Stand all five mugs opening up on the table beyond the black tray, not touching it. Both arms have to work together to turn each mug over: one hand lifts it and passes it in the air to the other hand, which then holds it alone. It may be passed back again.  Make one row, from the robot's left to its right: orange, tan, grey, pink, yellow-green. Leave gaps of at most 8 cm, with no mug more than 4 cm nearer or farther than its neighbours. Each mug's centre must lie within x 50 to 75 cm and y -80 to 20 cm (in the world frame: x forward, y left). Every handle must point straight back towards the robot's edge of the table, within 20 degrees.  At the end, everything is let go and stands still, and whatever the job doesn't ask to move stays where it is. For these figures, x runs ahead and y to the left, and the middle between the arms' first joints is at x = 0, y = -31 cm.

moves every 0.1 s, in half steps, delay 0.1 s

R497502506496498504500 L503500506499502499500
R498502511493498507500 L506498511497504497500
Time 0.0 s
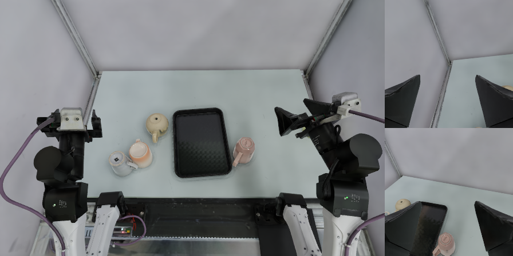C559 R560625344467487594594504534086 L412631345485485598594529518086

R492508536477492522500 L519496533490510491500
R486514560462486536500 L530494554482518484500
R482522592441482560500 L558490585473528476500
R480524609426480576500 L576486601469534469500
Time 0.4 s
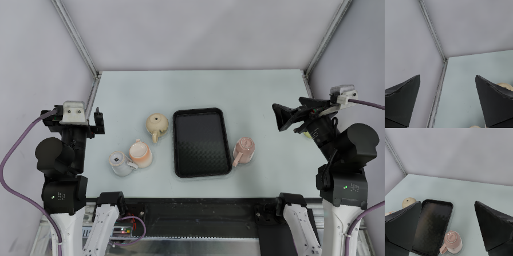C559 R559629352464498593591522535086 L415632352490495599596526511086

R483526617417482592500 L611494610464540468500
R488526615412484604500 L625502610462538468500
R499526612408490611500 L643514599460536472500
R504524606408494614500 L648518587462530476500
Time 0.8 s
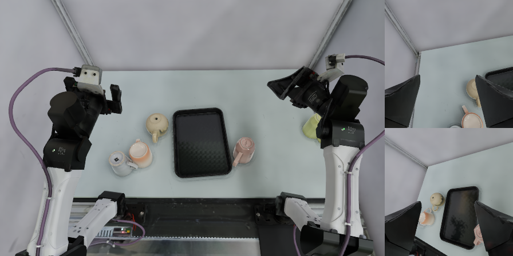C559 R560639375455524586567573514086 L433635372513519597598513485086

R517522601408498614500 L652522570464526481500
R523518594411502614500 L653528560465520485500
R527512578423504600500 L654528542470516489500
R526510564432504587500 L655530532473514492500
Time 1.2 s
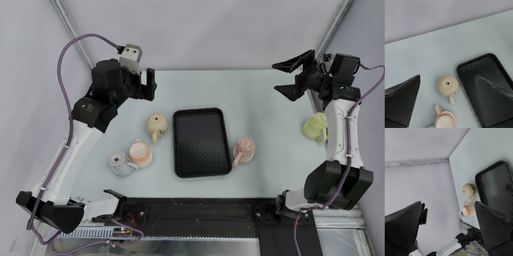C559 R566650394443537574520593469086 L460644385530540587594502467086

R513492533454502563500 L655540519473514494500
R505474515474500544500 L655546510473512497500
R497462500490498526500 L654552496476510500500
R494456495499496516500 L655554486479510503500
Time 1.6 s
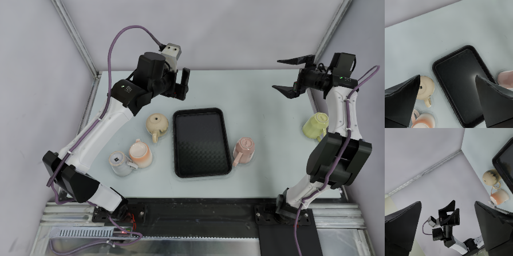C559 R568654400436537568495585448086 L486655388538554575590497456086

R497460494505496510500 L650558471479510505500
R497468494505496507500 L647560465482508505500
R498472496503496506500 L641564454483506507500
R498474496504496504500 L636568445485506508500
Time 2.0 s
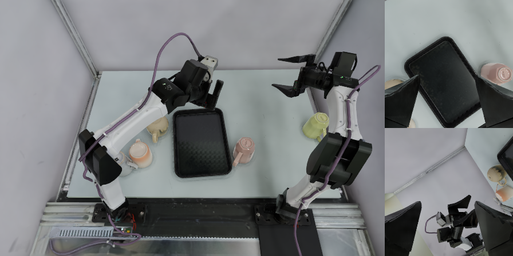C559 R568652400435536567493585448086 L511669382541565563586496448086

R498476496506496503500 L631572435486506509500
R498484496 L627572428488506511500
R499494499 L616574422489506512500
R499496499 L609574418492506512500
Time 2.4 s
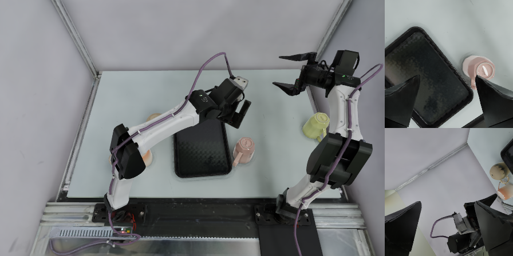C559 R568649399434533567492586449086 L533685371541574554581498442086

L587564425495504512500
L567552434498502509500
L542524457
L523504478503496503500
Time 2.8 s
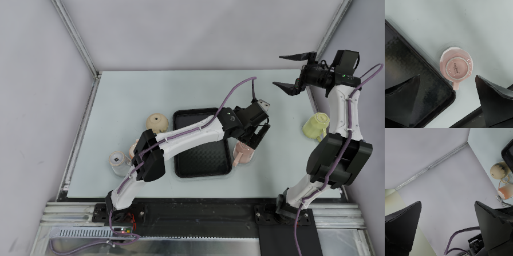C559 R568649399433533567492586450086 L545698358538580547578501437086

L512484495504494498500
L507478504506494497500
L504480504506494497500
L501484501504494498500
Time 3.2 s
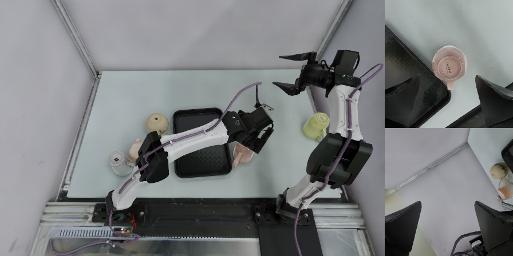C559 R568649399433533567492586450086 L546698357538580548578500437086

L501484501504496498500
L501484501504496498500
L504484501
L506486500
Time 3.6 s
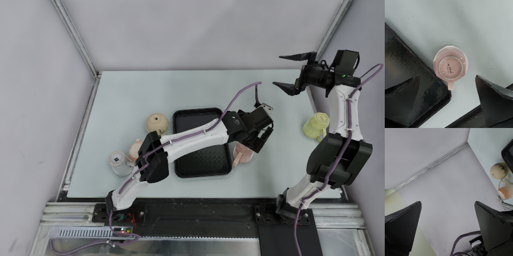C559 R568649399433533567492586450086 L546697358537579549579501439086

L504494498
L501502496
L499508499
L497508500
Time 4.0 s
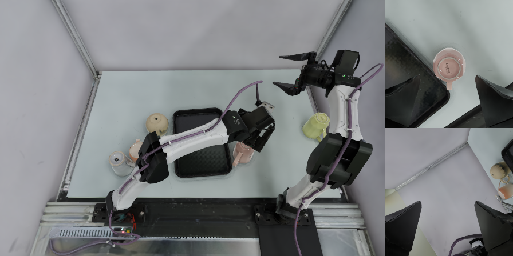C559 R568649399433533567492586450086 L547695358538578550579501439086

L497508500
L499506499
L499504499
L500502500
L499502499
hold
L500504500
L500508500
L503518503
L509528505
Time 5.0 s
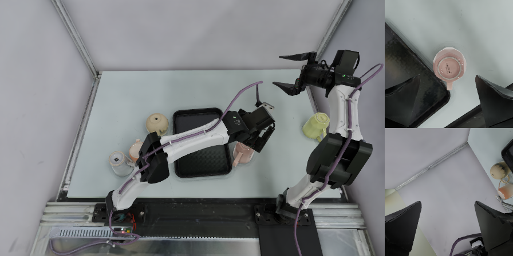C559 R568649399433533567492586450086 L546697357537579550579502439086

L513544509
L521556513
L519572512
L521576513503498494500
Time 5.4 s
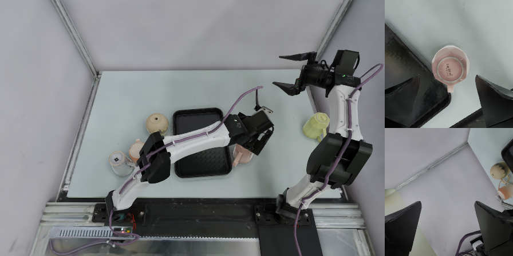C559 R568649399433533567492586450086 L546705357534580549579503439086

L521570513504498493500
L522558514505498491500
L523540516505498488500
L521530516505500488500
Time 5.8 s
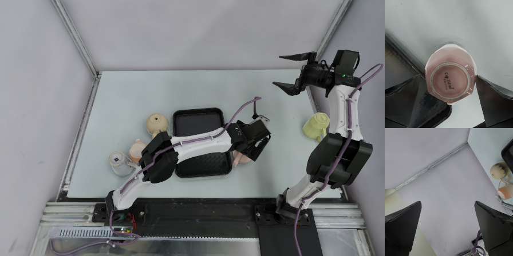C559 R568649399433533567492586450086 L546716357533581548579504439086

L518516513505500488500
L516508512505498491500
L513500512504498493500
L513494512504498493500
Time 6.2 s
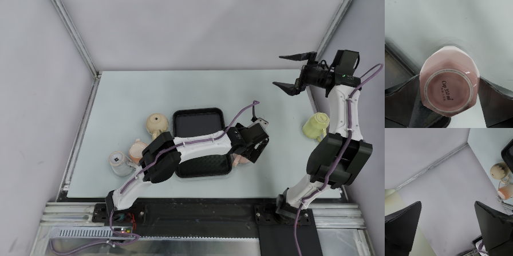C559 R568649399434533567492586450086 L547720358534580549579503439086

L512494511504500493500
L512496511503500494500
L510496509503498494500
L506498508
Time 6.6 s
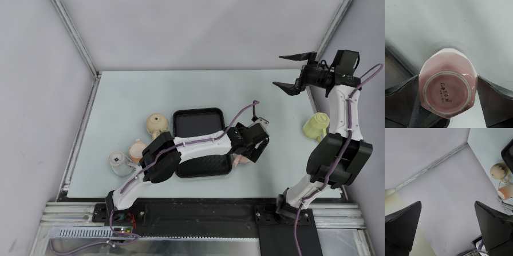C559 R568649399434533567492586450086 L548719358536579549579502439086

L505498507
L503498506
L500498506501500499460
L499500504500500500460
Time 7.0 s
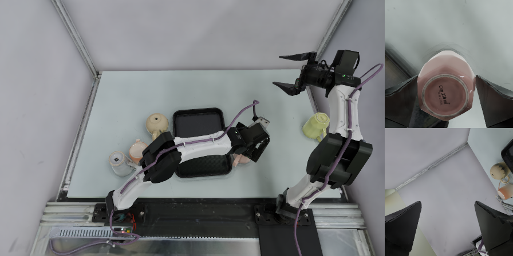C559 R568649399434533567492586450086 L549719359537578550580502439077

L499500501500500500460
L500500500500500500460
L501500499500500500460
L504488501501500499490
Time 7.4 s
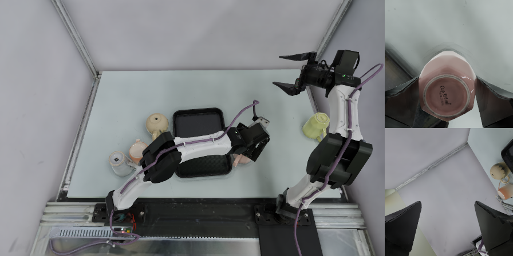C559 R568649399434533567492586450086 L549719359537578550580502439078

L509476505503500494490
L512454508505500491490
L516430512505498488490
L515398522505492480490
L515366535504484471490
L500354562498464458490
L480350585490446445490
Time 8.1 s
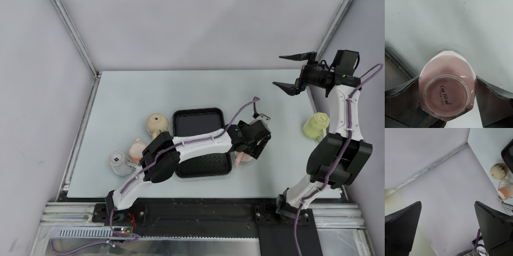C559 R568649399434533567492586450086 L550713361538577552582497443078

R494502500499500501464 L455348613482426430490
R489506501499498501464 L440336629479412416490
R465516503496496502474 L431318634479406401490
R442528504494494500500 L429314630480404393490
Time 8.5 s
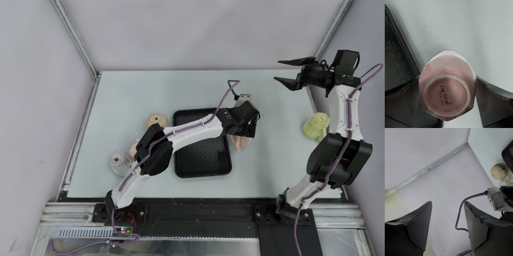C559 R568649400434533567492586450051 L539706380532574558595472483078

R401540505494492500500 L426314624484406386490
R373544507496494499500 L427314623487408383490
R363540506500500500500 L418316615491412382490
R366530508504508498500 L408312611495414383490
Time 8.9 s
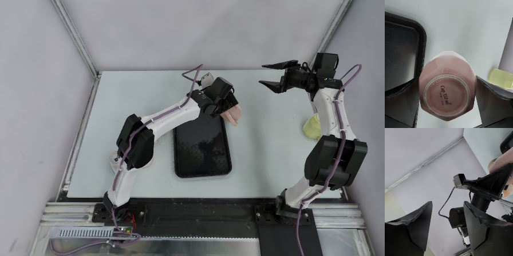C559 R549655399429536561496584446051 L524694400529569567572438532078

R391524510508514500500 L416316591503426392490
R417522511508518500500 L426320576508438402490
R454520515507518501500 L457338548514460421490
R477518517504516501500 L482356526515476438490
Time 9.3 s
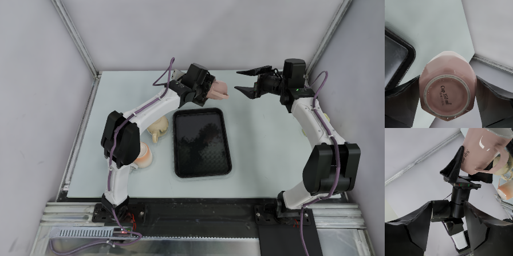C559 R532659397431535563496585448051 L508684414524563574528422556078

R494512516501512501500 L502374507519490455490
R501508511501508501500 L510386498518498465490
R499508507 L511388497520502472490
R497510503 L508386497523502475490
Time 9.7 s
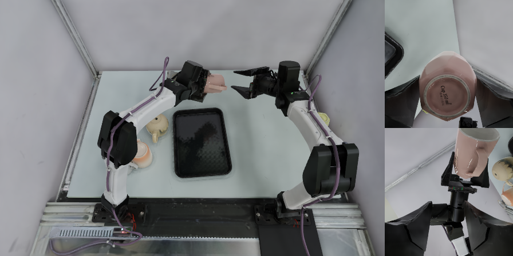C559 R531659399434534567493586450051 L507683415524562575518421559078

R497512500 L508386497523504475490
R497514500 L508386497523504478490
R496512499 L507390498522502479490
R496506499 L507408498519502482490
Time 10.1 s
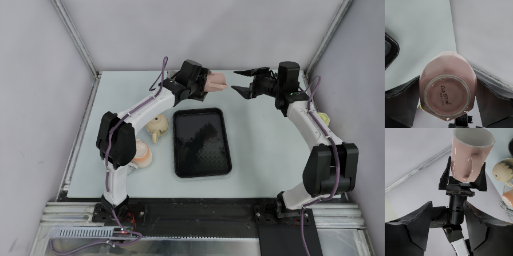C559 R531660399434534567492586449051 L508677415528557577514418556078

L504438501514500488490
L504470504508500494490
L503500506
L502512504
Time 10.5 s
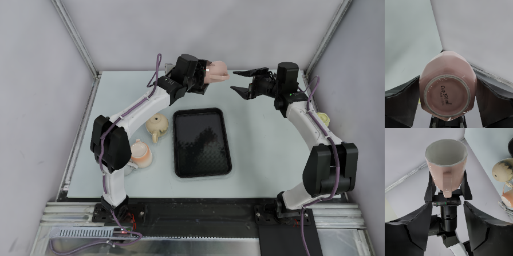C559 R531660399434534567493586450051 L508667415532550581509414550078

L502514504
L503514503
L502514504
L502514504
L502514504
L503512503
L503512503
L500512503
L501508501
hold
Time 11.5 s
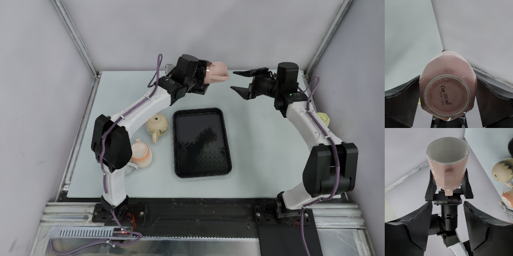C559 R531660399434534567493586450051 L508669415531551580509414550078

hold
hold
hold
hold
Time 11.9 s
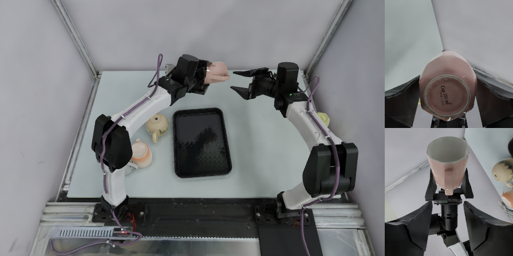C559 R531660399434534567493586450051 L508669415531550580509414550078

hold
R494502500
R487502502
R466504507503498500500
R448504513
R435506522506496500500
R430512533
